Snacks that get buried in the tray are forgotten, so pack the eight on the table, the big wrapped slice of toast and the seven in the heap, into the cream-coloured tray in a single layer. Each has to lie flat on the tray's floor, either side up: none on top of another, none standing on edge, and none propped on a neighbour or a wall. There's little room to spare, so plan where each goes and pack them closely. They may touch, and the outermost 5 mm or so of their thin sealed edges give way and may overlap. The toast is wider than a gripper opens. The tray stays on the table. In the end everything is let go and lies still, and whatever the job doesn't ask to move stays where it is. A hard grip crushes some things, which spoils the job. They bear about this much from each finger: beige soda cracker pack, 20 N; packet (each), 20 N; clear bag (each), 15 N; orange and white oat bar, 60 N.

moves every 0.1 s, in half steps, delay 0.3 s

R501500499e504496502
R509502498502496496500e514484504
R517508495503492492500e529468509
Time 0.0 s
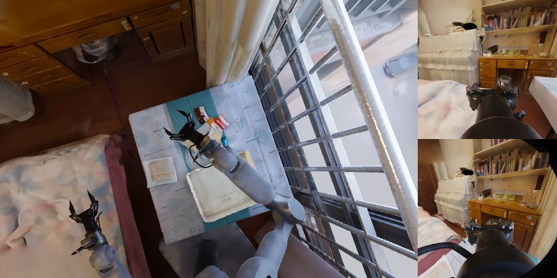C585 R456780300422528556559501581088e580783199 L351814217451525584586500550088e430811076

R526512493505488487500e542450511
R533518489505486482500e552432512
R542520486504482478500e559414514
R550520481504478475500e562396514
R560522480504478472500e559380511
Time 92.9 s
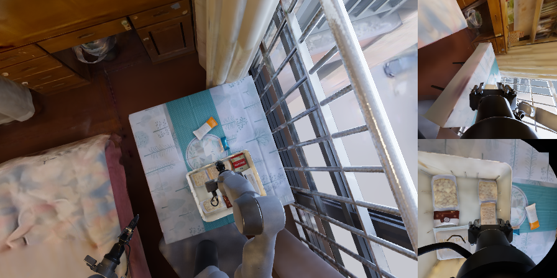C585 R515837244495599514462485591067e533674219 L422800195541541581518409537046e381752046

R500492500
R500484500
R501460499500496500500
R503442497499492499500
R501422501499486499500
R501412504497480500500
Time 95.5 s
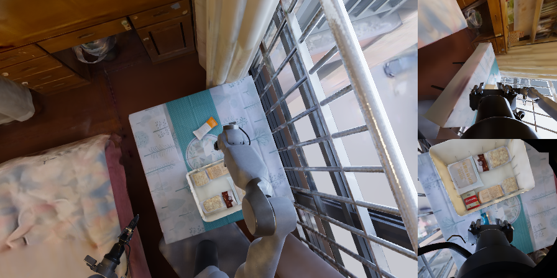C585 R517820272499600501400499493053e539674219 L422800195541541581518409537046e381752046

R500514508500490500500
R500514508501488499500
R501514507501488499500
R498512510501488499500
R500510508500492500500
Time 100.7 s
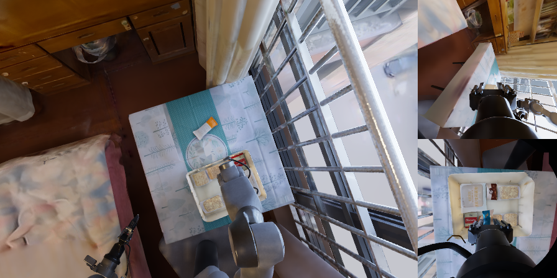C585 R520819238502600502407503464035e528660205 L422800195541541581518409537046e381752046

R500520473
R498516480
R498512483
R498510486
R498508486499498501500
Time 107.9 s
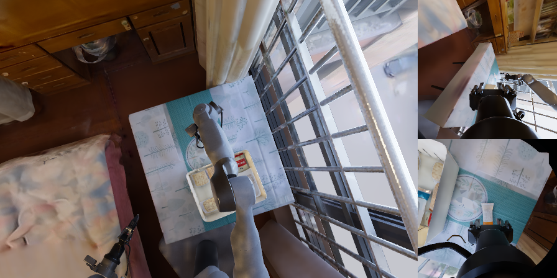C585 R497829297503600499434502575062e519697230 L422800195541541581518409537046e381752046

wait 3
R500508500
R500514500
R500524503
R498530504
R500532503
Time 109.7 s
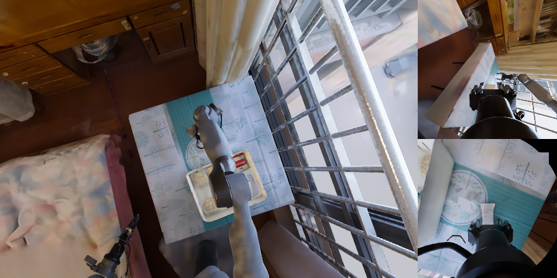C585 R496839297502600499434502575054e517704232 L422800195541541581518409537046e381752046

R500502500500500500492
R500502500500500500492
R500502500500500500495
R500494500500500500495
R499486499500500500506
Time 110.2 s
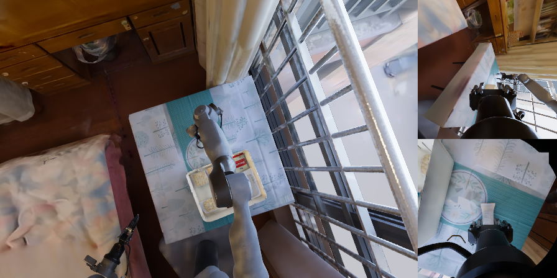C585 R496839297502600499434502575047e517704232 L422800195541541581518409537046e381752046

R501466489
R502452482500502500500
R505440461500506500500
R509436441500508500500
R508434420500510500500
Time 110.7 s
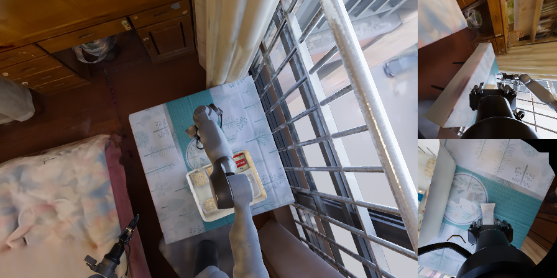C585 R496835295502600499434502575046e518699230 L422800195541541581518409537046e381752046

R509436408499512499500
R507448413497510500500
R507460424499508499500
R509466430499508499500
R506470430500508500500
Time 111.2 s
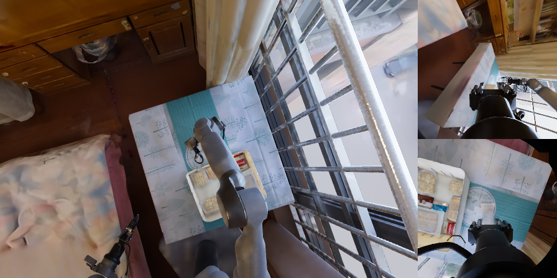C585 R497820281502600499440502580046e523680223 L422800195541541581518409537046e381752046

R509476430500508500500
R508482425499508499500
R508490425499508499500
R509496424500508500500
R511500423500508500500
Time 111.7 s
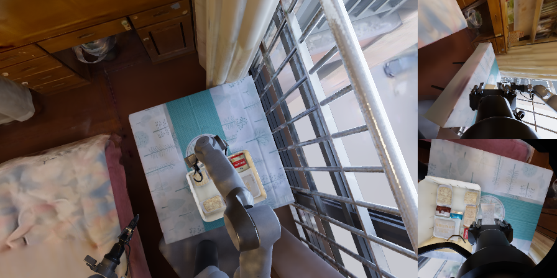C585 R499812262502600499447502585046e528667212 L422800195541541581518409537046e381752046

R511510423499508499500
R508518425499506499500
R505520428497506500500
R505528434499506501500
R506536438500506500500
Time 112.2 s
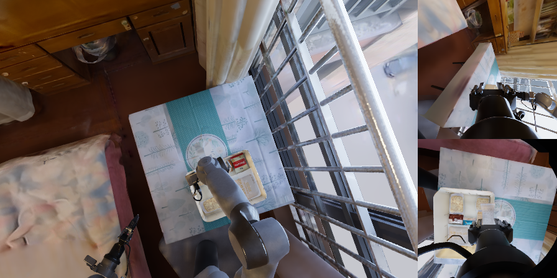C585 R500813244502600499454502589046e530660206 L422800195541541581518409537046e381752046

R506540438
R503526459
R504522469499504499500
R501522475
R504522469e503514516
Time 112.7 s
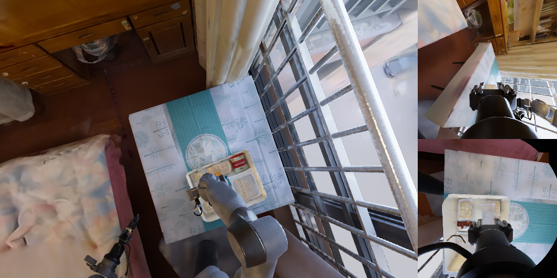C585 R501820229502600499458502591046e529661207 L422800195541541581518409537046e381752046

R503518476499502501500e505512514
R501514480
R501510486
R499508487
R499510487500502500500
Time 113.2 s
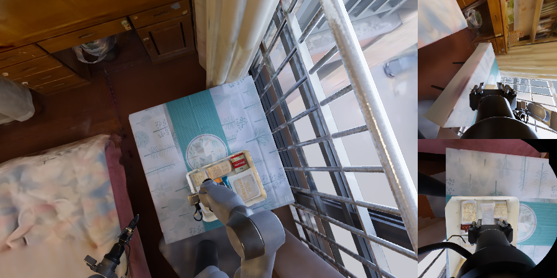C585 R502825223502600499460502592046e529664210 L422800195541541581518409537046e381752046

R501510486
R502510487
R500506492
R499502496
hold
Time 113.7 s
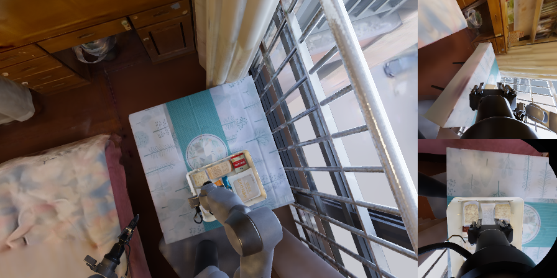C585 R502828221501600499461502592046e528666212 L422800195541541581518409537046e381752046

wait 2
R497506500
R494510500
R493512501
R491512502
R494510503
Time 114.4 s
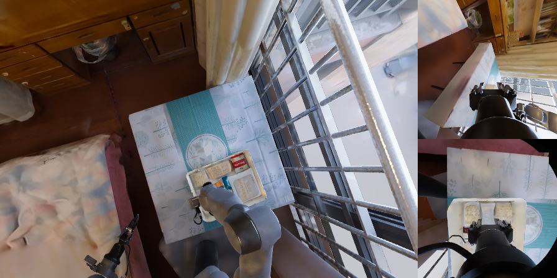C585 R502829219501600498461502592046e527667212 L422800195541541581518409537046e381752046

R497512503
R499514501
R499514501
R499514501
R499512501
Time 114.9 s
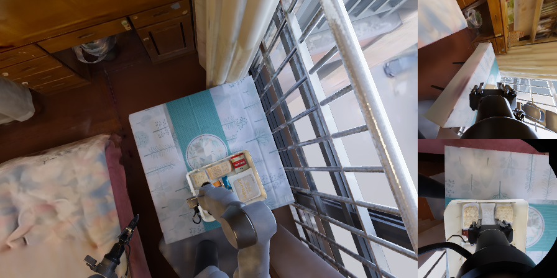C585 R501832220501600498461502592046e525670215 L422800195541541581518409537046e381752046

R499512501
R497512503
R496514501
R497514500
R497512500
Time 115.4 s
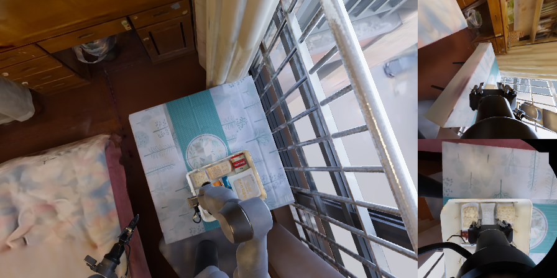C585 R501835220502600498461502592046e524672217 L422800195541541581518409537046e381752046

R499506501
hold
hold
R500500500
hold
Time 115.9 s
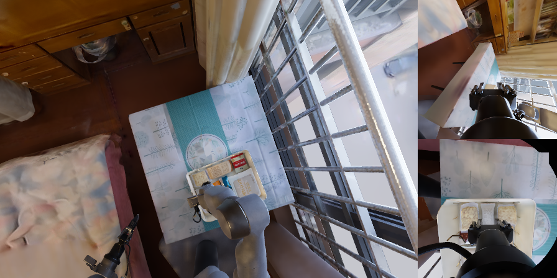C585 R501838219502600498461502592046e523675218 L422800195541541581518409537046e381752046

R500498500
R500496500
R501496501
R503498500500500500514
R503500500499500499510
R503500500499500499507
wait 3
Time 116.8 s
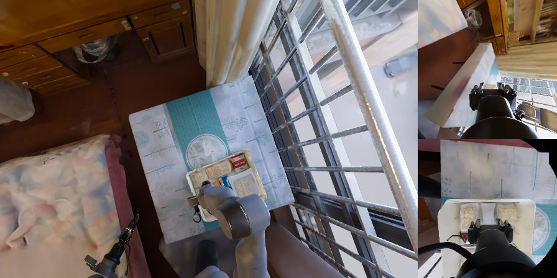C585 R501838219501600498461502592056e523674218 L422800195541541581518409537046e381752046

R503492500
R503484500
R500466500
R501452499
R503432503
R506420503
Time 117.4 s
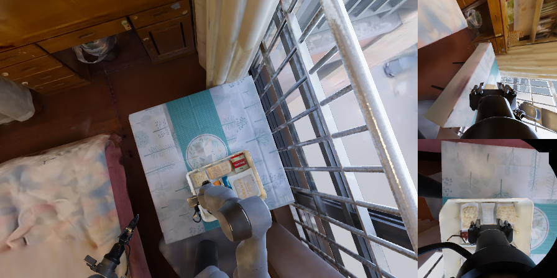C585 R501835219502600498461503592056e524672216 L422800195541541581518409537046e381752046

R514412509
R524410511
R537414517
R547420522
R550436522
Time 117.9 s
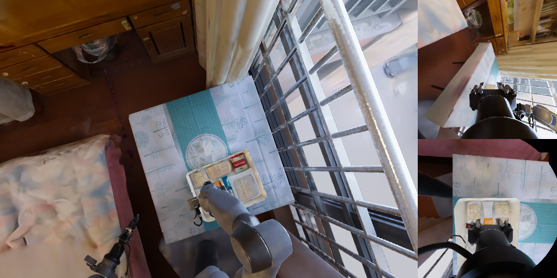C585 R503817220502600497461503592056e533658203 L422800195541541581518409537046e381752046

R547450522
R536466516
R523476514
R511488506
R503496503
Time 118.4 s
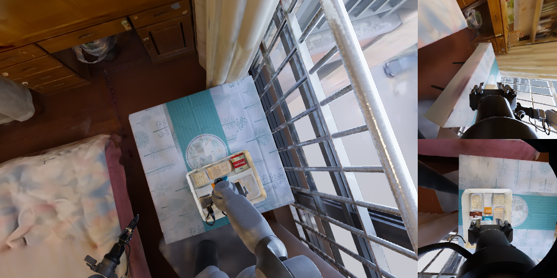C585 R515800225502600498461503592056e545649188 L422800195541541581518409537046e381752046

hold
hold
hold
hold
hold
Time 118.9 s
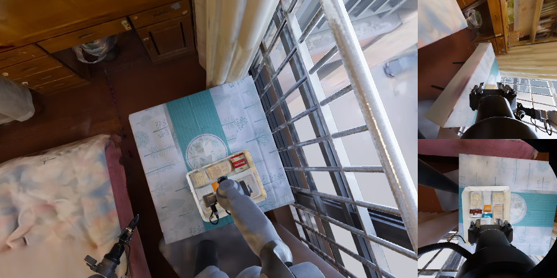C585 R517798226502600498461503592056e547648185 L422800195541541581518409537046e381752046

hold
hold
hold
hold
hold
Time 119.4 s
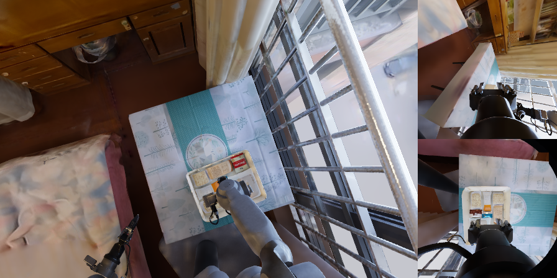C585 R517798226502600498461503592056e547648185 L422800195541541581518409537046e381752046

hold
hold
hold
hold
hold
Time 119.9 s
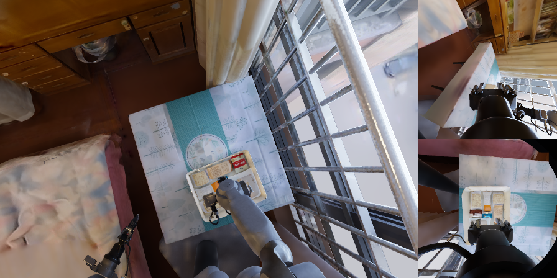C585 R517798226502600498461503592056e547648185 L422800195541541581518409537046e381752046

done
